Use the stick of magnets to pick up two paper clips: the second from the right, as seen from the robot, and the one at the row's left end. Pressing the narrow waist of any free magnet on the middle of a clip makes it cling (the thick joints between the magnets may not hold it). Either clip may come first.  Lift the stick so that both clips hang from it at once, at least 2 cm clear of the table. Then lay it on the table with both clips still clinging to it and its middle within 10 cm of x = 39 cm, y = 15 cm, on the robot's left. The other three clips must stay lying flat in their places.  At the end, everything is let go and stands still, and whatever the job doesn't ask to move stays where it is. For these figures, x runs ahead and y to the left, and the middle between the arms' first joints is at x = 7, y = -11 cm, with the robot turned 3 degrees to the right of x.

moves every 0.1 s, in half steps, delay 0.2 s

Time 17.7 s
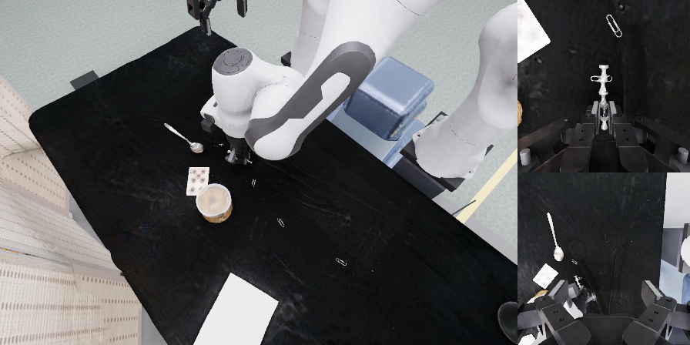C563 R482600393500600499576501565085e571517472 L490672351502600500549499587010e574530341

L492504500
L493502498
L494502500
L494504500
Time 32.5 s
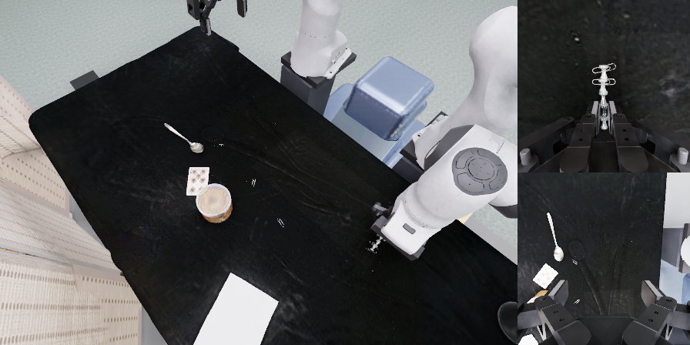C563 R482600393500600499576501565085e571517472 L577673298501600500427500569010e611512337

L497506494
L499502493
L500500492500500503526
L502500493500500503526
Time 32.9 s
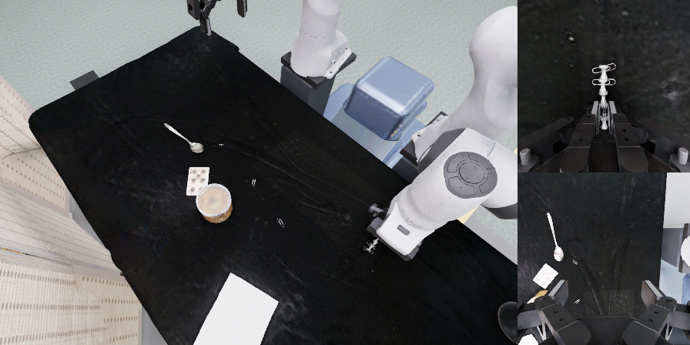C563 R482600393500600499576501565085e571517472 L577675299501600501428500569010e608514334

L502500493500500503526
L503500494499500501514
L501500496
hold
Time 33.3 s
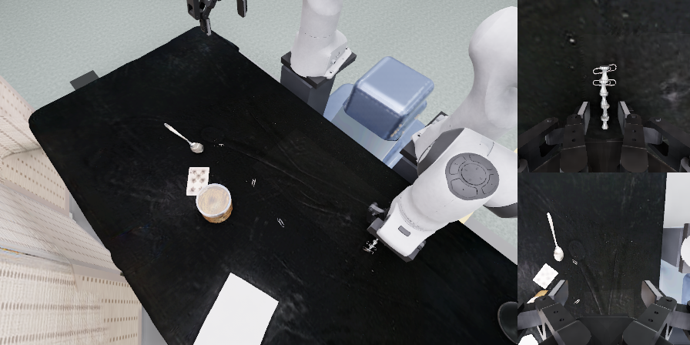C563 R482600393500600499576501565085e571517472 L577675298500600501428500569035e608514334

hold
hold
hold
hold
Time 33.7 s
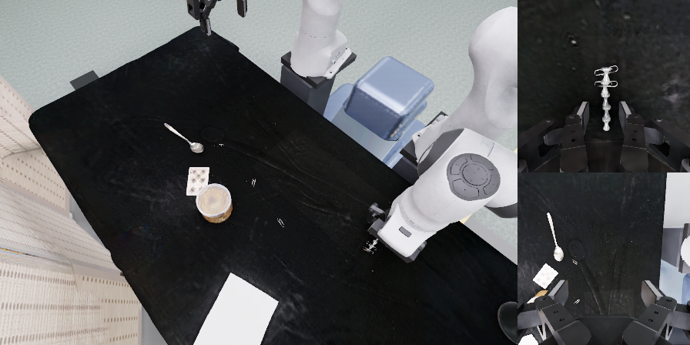C563 R482600393500600499576501565085e571517472 L577675298500600500428500569036e608514334

hold
hold
L500484503
L501468501
